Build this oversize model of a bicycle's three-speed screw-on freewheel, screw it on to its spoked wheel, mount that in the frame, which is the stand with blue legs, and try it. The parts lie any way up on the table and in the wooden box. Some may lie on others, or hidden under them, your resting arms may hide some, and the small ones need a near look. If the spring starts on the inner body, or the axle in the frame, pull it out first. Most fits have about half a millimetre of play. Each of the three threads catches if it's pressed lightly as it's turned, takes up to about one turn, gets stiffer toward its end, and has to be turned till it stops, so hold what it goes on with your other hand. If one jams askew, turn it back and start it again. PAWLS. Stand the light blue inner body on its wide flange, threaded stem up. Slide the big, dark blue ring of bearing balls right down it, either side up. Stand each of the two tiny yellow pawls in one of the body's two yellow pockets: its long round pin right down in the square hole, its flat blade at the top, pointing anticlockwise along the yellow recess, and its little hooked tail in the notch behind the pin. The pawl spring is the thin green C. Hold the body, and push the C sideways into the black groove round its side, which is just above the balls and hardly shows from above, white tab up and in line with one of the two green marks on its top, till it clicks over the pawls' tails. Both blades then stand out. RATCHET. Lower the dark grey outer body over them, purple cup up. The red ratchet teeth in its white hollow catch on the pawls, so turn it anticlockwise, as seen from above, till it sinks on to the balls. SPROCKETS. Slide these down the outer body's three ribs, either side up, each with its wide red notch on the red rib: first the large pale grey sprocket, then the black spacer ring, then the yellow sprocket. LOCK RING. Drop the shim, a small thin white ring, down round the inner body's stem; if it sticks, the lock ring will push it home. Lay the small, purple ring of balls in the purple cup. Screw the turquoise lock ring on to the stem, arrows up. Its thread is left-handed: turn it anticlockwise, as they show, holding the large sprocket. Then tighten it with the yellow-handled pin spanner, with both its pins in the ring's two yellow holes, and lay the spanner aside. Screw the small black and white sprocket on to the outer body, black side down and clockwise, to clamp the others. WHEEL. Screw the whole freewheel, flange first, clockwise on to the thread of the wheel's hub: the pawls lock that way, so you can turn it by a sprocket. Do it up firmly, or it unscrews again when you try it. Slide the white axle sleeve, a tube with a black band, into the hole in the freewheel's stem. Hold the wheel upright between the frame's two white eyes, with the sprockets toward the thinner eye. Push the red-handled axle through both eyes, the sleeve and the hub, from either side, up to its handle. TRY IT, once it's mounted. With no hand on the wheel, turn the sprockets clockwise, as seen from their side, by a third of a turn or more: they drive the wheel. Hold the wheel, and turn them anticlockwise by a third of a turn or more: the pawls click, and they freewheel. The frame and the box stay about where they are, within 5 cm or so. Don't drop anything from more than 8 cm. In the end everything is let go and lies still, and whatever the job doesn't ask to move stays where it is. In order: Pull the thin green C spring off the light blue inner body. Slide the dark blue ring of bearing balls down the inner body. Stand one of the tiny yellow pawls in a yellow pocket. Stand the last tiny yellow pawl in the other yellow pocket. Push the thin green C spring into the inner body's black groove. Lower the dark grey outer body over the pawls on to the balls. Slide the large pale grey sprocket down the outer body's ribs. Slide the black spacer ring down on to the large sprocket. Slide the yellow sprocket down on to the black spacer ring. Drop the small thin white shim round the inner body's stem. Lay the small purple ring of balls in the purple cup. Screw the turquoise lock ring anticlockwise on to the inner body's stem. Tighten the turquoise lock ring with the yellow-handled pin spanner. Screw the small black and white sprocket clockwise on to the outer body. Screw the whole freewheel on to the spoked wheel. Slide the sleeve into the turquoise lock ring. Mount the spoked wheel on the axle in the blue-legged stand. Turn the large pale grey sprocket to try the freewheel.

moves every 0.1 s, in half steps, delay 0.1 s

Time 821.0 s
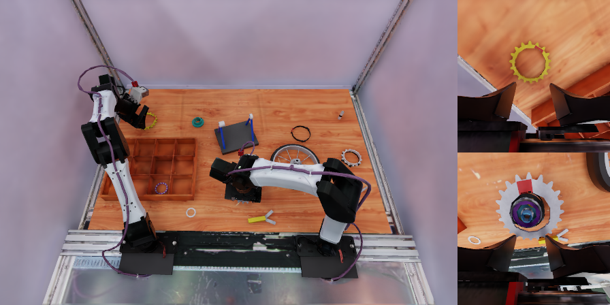C559 R510721332507595529599497488069 L397725424531587538579498439081

R486508501
R486512501
R486510501
R488506501
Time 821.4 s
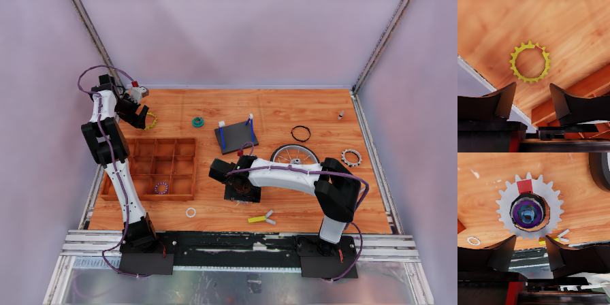C559 R510722332507595529599496488069 L397725424531587538579498439081

R490504500
R490504500
R490504500
R492504499
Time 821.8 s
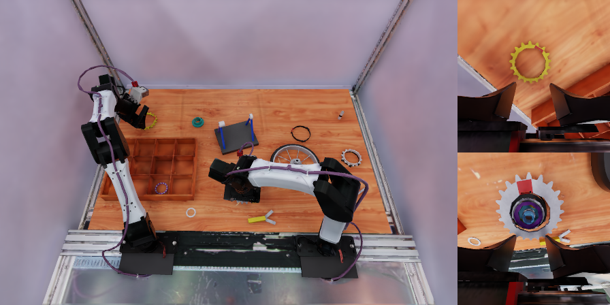C559 R509722332507595529599497488069 L397725424531587538579498439081

R492502499
R494502499
R494500499
hold
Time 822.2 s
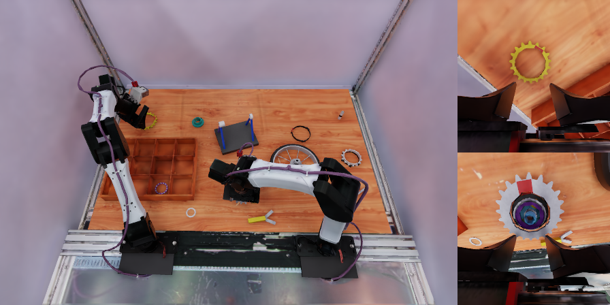C559 R509723333505595530599498488069 L397725424531587538579498439081

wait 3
R500502497
R500504497499500498490
R500506497
R500508497498500497490
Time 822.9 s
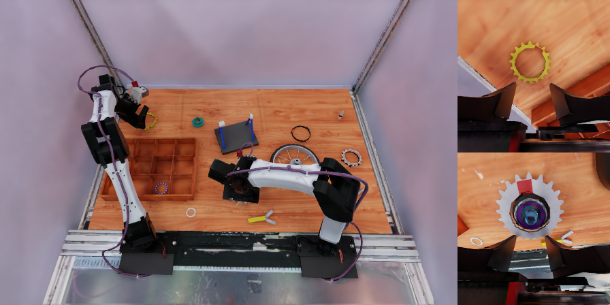C559 R508723333505595530599499488069 L397725424531587538579498439081

R500512500
R500516500
R500518500
R500522500498500501490
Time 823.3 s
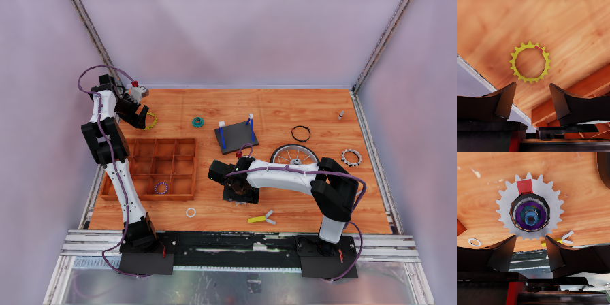C559 R508724332506595529599498488069 L397725424531587538579498439081

R500526500
R498526501
R498516501
R498508501
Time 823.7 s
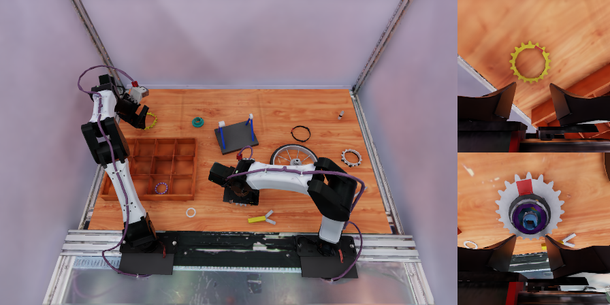C559 R509727332506596529599497488069 L397725424531587538579498439081

hold
hold
hold
R500500503501500502514
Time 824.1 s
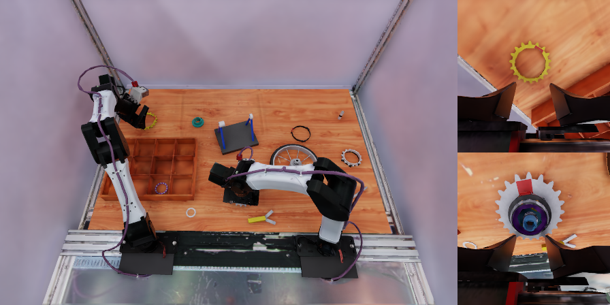C559 R509728332506596529599498488069 L397725424531587538579498439081

R500500503501500502513
R500500503501500502512
hold
hold
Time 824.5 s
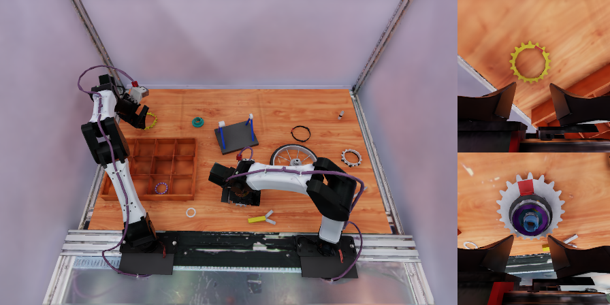C559 R508728332505596529599499488080 L397725424531587538579498439081

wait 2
R503460500
R501422502
R513402517497496500500
R521392534495490504500
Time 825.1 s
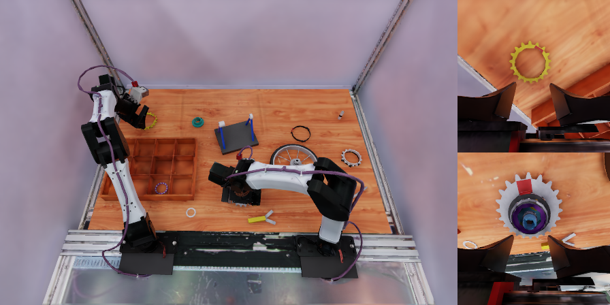C559 R508725332506596528599497488080 L397725424531587538579498439081

R546422550490482503500
R563454562486476501500
R564478564482468503500
R542484541488470504500
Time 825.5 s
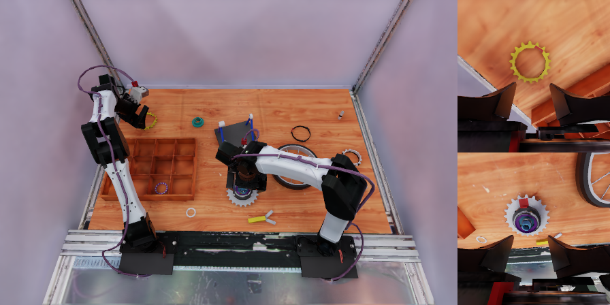C559 R514716341503597524600499491080 L397725424531587538579498439081

R534484542490466507500
R531484547491462512500
R539486564492460516500
R531486557497470515500
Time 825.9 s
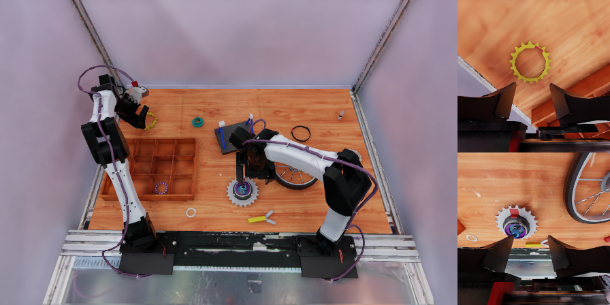C559 R522716348499599516600500503080 L397725424531587538579498439081

R525486559501468517500
R521488560503462518500
R529490574503460520500
R523490566505470516500
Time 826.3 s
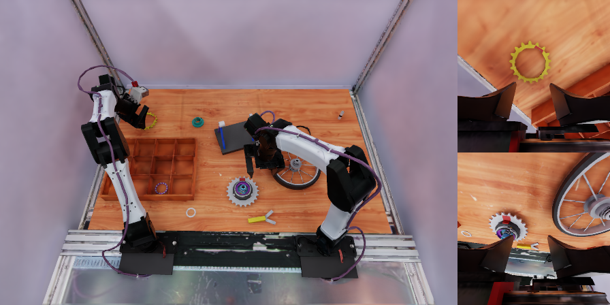C559 R529716356492599513599507514080 L397725424531587538579498439081

R522492569506468518505
R521492570509464518505
R529492581509460521500
R522492571511470517500
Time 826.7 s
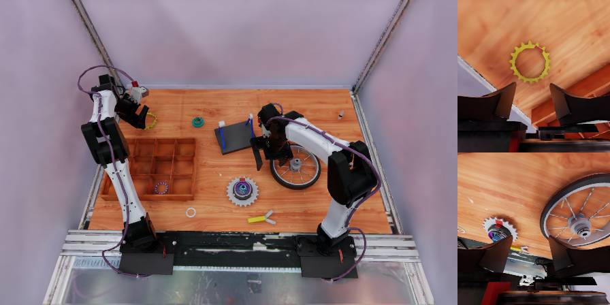C559 R536717364484598511596513526084 L397725424531587538579498439081

R521492570513468517500
R521492570516464518500
R528490582519460521500
R540492595523462523500
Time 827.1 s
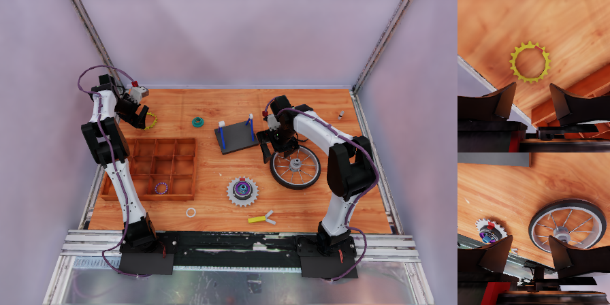C559 R542717373477597511591517537085 L397725424531587538579498439081

R542492597527460522500
R533492588527460522500
R528488589531460521500
R531488592535460519500
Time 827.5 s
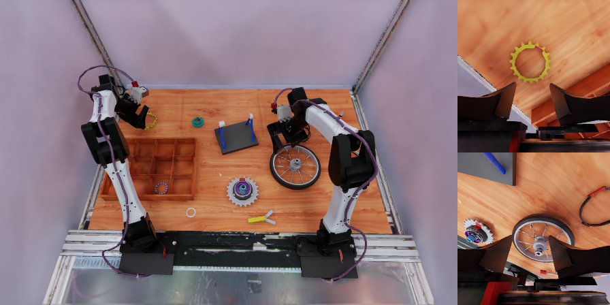C559 R551718385468593515584521550085 L397725424531587538579498439081

R529488586533464517500
R532488591538464516500
R533488593539464515500
R527486585538466514500
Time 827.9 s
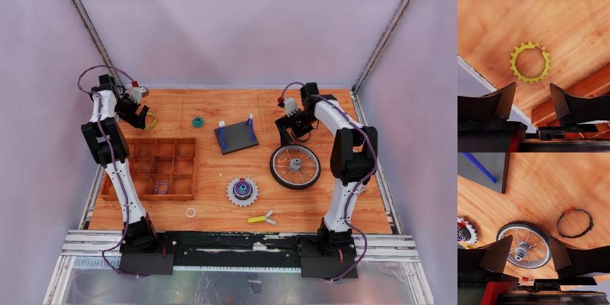C559 R558719395460589521575519563085 L397725424531587538579498439081

R526486583540468512500
R521484577539470511500
R519484574536472510500
R514484567533476510500
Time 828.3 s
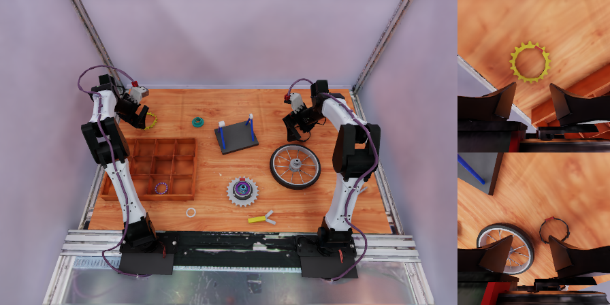C559 R565720404455585528567512573085 L397725424531587538579498439081

R506492554527482509500
R498500540522486509500
R493504533516488508500
R492510526513490507500
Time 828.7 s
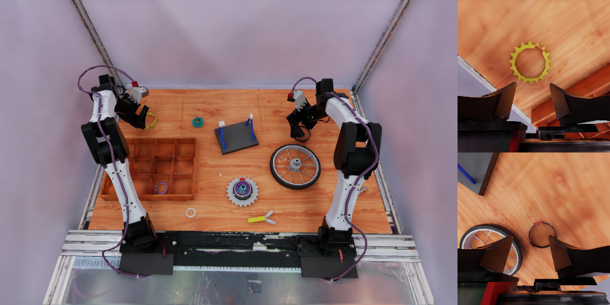C559 R567721410452581533562505578085 L397725424531587538579498439081

R495516519509492508500
R496516518509494508500
R496516518509494508500
R495514516508494507500
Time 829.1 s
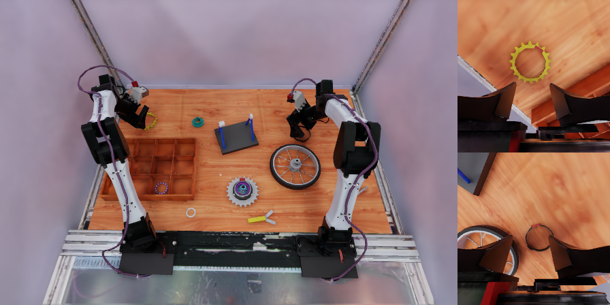C559 R568723411451580534560503580085 L397725424531587538579498439081

R493508513506494508500
R491502512506494508500
R492500509506494508500
R492500509506496508500
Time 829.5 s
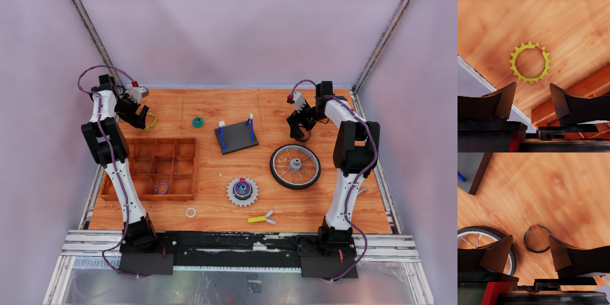C559 R568724412451580534560503580085 L397725424531587538579498439081

R493500508503496508500
R493498508503496508500
R495498506504498505500
R498496507
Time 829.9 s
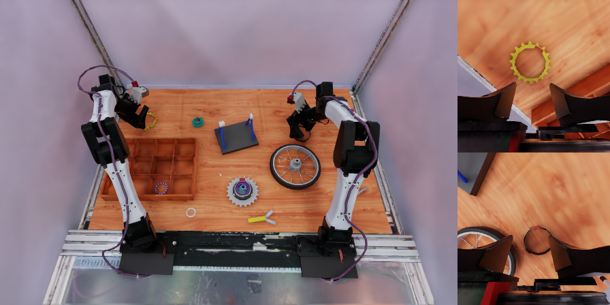C559 R567725412448579534559503581085 L397725424531587538579498439081

R498494507
R498496501
hold
hold
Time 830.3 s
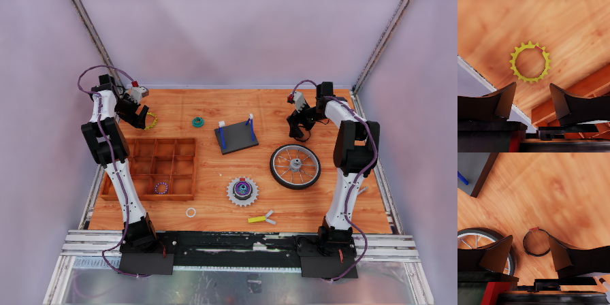C559 R567725413447577535558503581085 L397725424531587538579498439081

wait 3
R513484497499486498500
R528468496499474498500
R536460498499464498500
R541464491497460500500
R525496476491466502500
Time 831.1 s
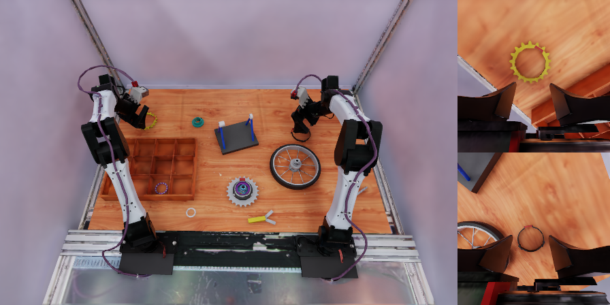C559 R571719416445577534550498586085 L397725424531587538579498439081

R507520467487476503500
R494532466485484504500
R493528475490490503500
R494528482492492503500
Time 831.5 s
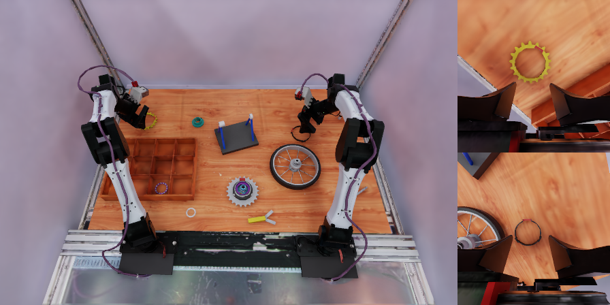C559 R575719415443577527541499591085 L397725424531587538579498439081

R493528485492494503500
R493528485492496503500
R495524486492496503500
R494522489492498503500
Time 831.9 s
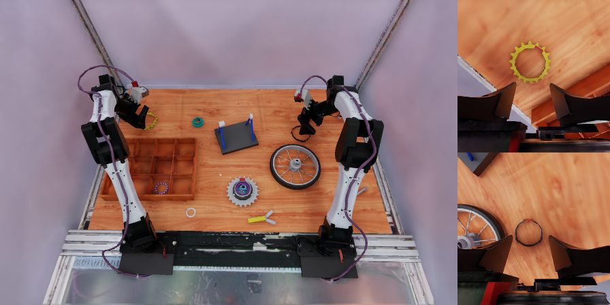C559 R574721414442578525539500592085 L397725424531587538579498439081

R495516491495498504500
R494514492495498504500
R494514492495498504500
R494512492495498504500
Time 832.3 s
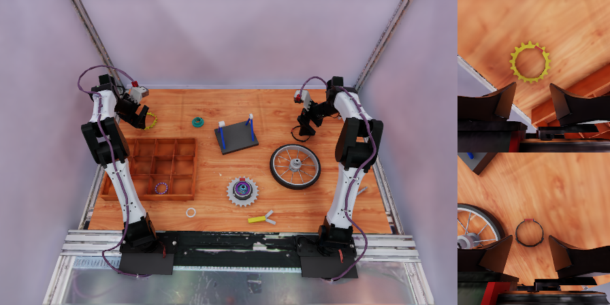C559 R574722414442578524539500592085 L397725424531587538579498439081

R494512492495498504500
R497510492
R497506492
R498502494
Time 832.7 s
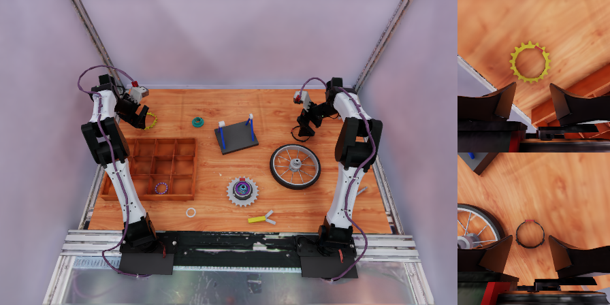C559 R574723413440577523538502592085 L397725424531587538579498439081

R498500494
R501500494
R501500494
hold
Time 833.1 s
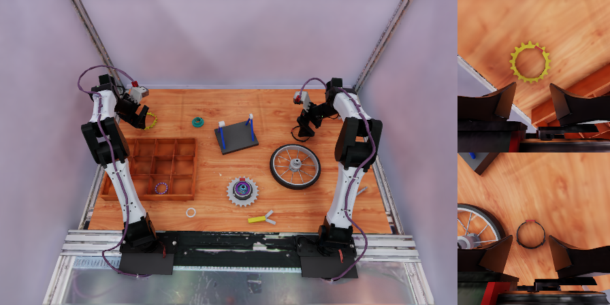C559 R573723413440577523538502592085 L397725424531587538579498439081

hold
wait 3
R501502502
R504508502502502499500
R504514502
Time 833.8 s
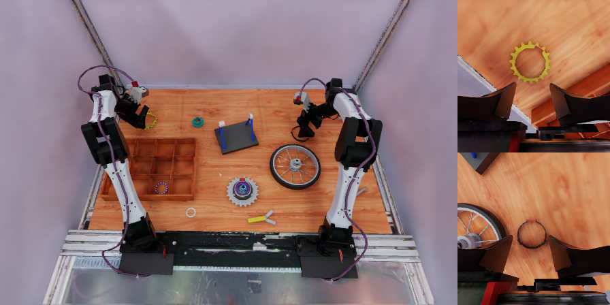C559 R573724412440577522538504592085 L397725424531587538579498439081

R504516505
R504510512
R505510516506502498500
R505512516506502498500
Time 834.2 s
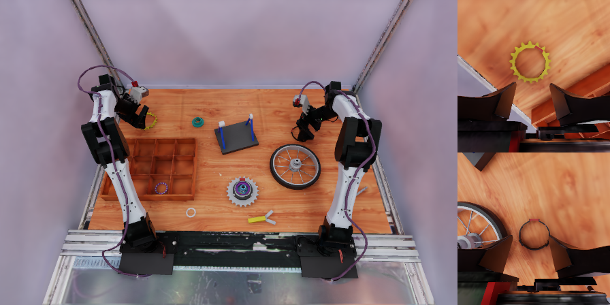C559 R573726411440577520538505592085 L397725424531587538579498439081

R505514514506502498500
R504520512
R504522512
R505518514
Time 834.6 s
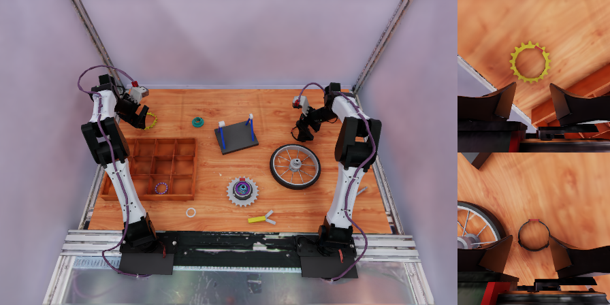C559 R573728411440577521538505592085 L397725424531587538579498439081

R505514514
R505510514
R505508514
R505506514
